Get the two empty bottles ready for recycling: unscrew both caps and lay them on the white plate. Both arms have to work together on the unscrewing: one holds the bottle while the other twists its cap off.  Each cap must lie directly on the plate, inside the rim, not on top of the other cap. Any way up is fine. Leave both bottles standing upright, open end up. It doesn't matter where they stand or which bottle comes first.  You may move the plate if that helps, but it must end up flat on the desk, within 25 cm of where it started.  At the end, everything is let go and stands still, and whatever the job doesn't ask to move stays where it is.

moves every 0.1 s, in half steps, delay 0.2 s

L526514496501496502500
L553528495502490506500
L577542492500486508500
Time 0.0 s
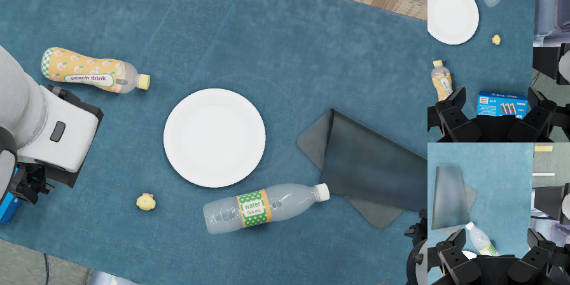C577 R561671247502600500469501405085e525587134 L446674285500600497467497406085e406586177

L572544491500488506500
L579552491497486505500
L579556493497484505500
L588560493497482505500
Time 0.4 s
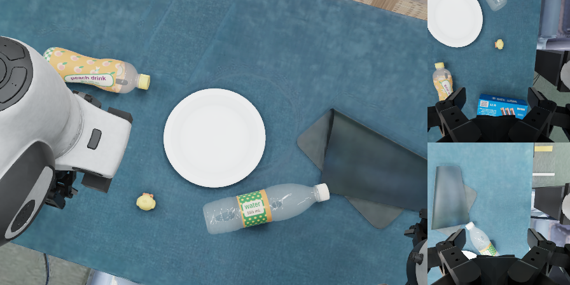C577 R561671247502600500469501405085e525587134 L454677284497600499472498404085e408584179

L573550493497486505500
L577548494497486505500
L584546494497484505500
L594548495497482505500
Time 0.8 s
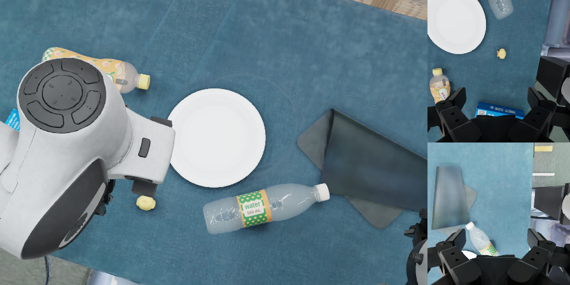C577 R561671247502600500469501405085e525587134 L464683283493600500479498402085e412582184

L580540495495486504500
L584544496495486504500
L586546495495484504500
L596550494497482505500
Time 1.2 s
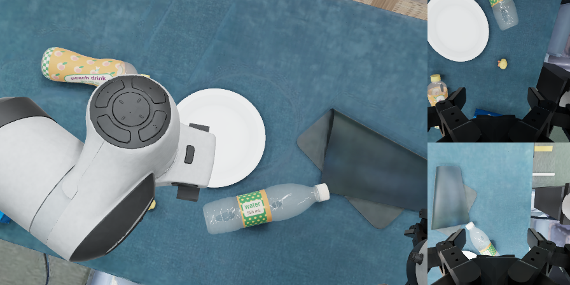C577 R561671247502600500469501405085e525587134 L474688282490599500486499401085e417580191

L580544495497486505500
L580546497497486505500
L581548499498486507500
L588552501498484509500
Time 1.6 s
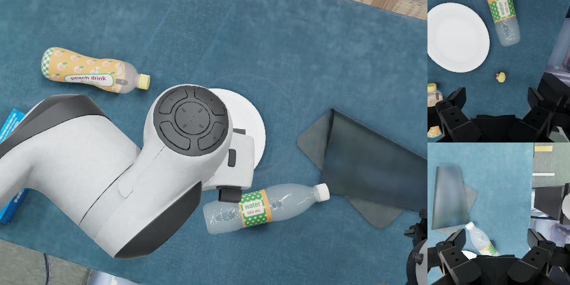C577 R561671247502600500469501405085e525587134 L486693280488599499493498400085e422579199

L571546502498488509500
L578550502498488509500
L580554501498486509500
L590558500500484508500
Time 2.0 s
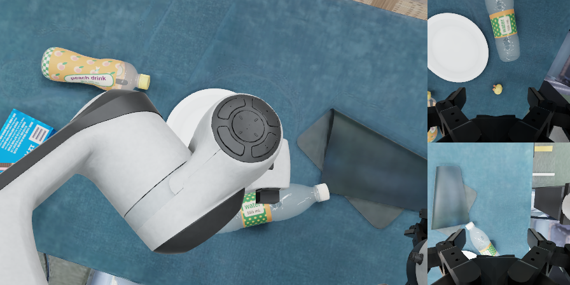C577 R561671247502600500469501405085e525587134 L496698279485599498501498400085e428579209

L575550500500488506500
L579554497500488506500
L579556499500486508500
L583558498500486508500
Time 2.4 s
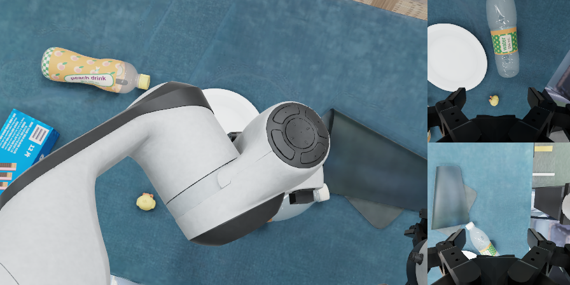C577 R561671247502600500469501405085e525587134 L506704278482598497508498400085e434581220

L572552497498488509500
L563552496498490509500
L552548499498490509500
L544542499498490509500
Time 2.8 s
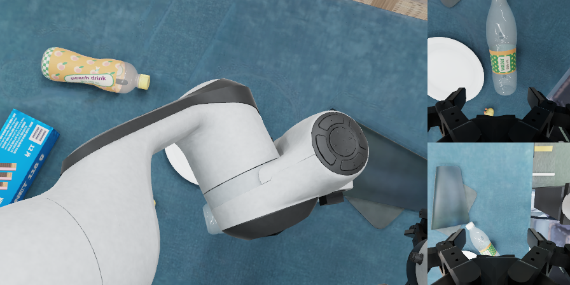C577 R561671247502600500469501405085e525587134 L516710277480598496514499401085e440584230

L537536499498492509500
L530532502500494508500
L524528503500496508500
L520524504500496508500
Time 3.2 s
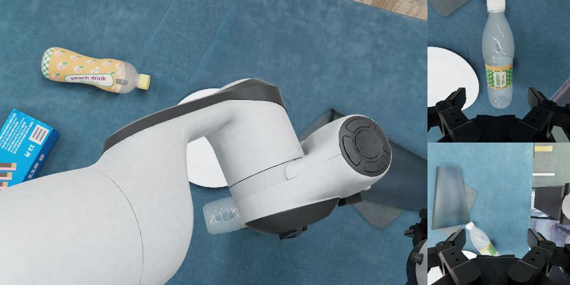C577 R561671247502600500469501405085e525587134 L523715276479598495519499402085e445588237

L518524505500496508500
L516522506502496508500
L516524504502496508500
L511522503502496508500
